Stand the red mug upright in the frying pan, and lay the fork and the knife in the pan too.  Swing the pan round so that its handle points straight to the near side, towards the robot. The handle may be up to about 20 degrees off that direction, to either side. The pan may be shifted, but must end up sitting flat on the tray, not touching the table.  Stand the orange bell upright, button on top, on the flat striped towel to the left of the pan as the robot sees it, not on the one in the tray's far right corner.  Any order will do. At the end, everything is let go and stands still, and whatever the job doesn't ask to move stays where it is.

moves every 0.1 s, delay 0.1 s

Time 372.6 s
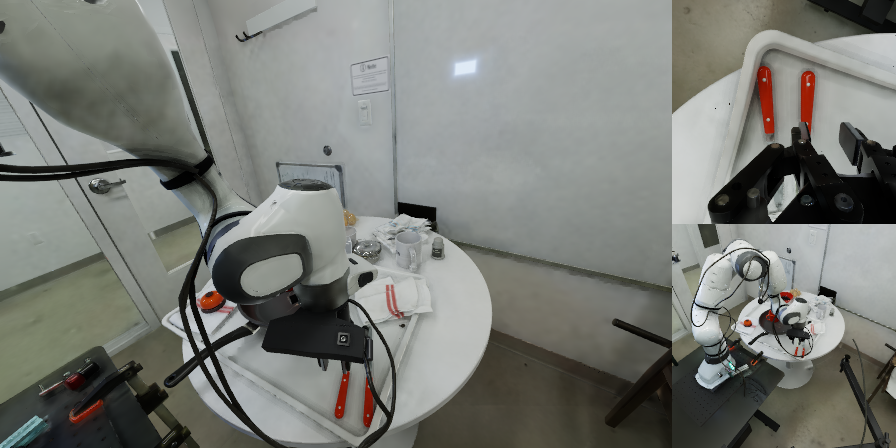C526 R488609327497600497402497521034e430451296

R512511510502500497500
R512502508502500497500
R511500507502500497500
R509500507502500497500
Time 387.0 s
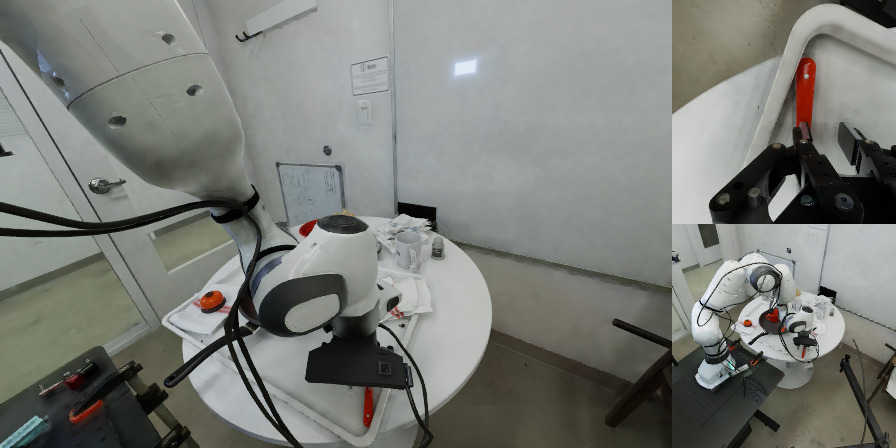C526 R498620327497600499401497515032e441463297

R511510502
R509510501
R507508501
R504504501
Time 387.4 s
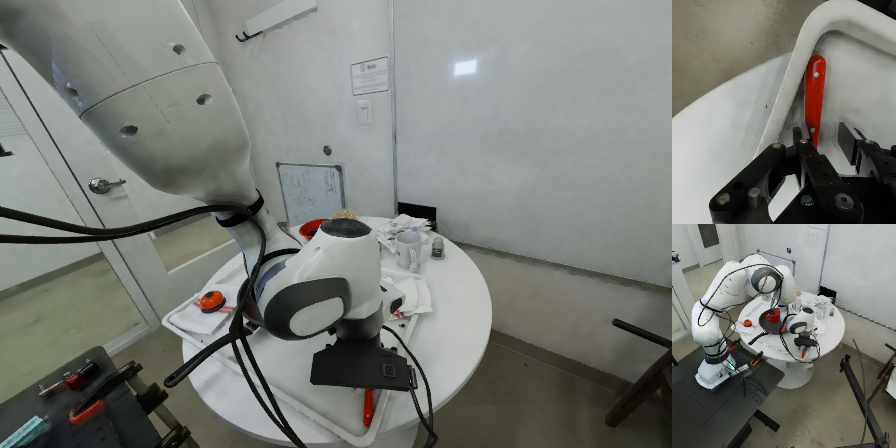C526 R500622327499600500401499515032e442464298

R502501501
R500498501
R499497501
R498497500
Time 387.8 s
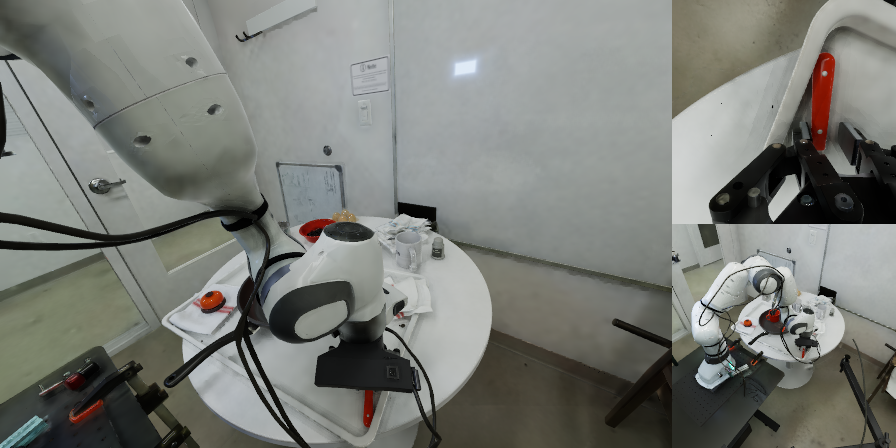C526 R501623327499600500401499515032e442466298

R498497499
R498497499
R498497499
R498497499
R498497499
R498497499
R498498499
R497498499
R497499499
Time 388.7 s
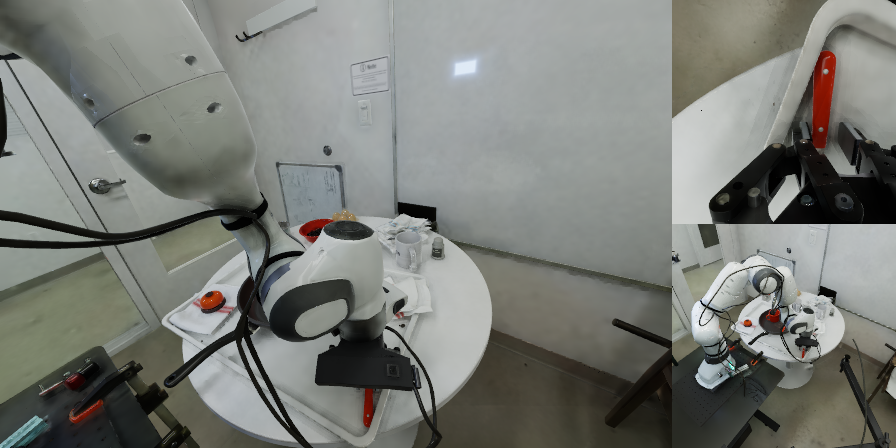C526 R501623327500600500401500515032e442466299

R497499499
R498499499
hold
hold
